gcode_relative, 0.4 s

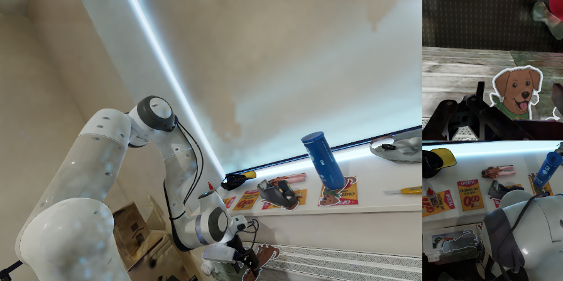R 372 96 -141, 0 0 -100, -17 99 0, 78. Camera 44 -459 400, 64 77 -4, 67 -59 -45

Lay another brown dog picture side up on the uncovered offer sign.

G91 G1 X0.0 Y-0.6 Z-6.0 A0.0 B0.0 C0.0 S77.6
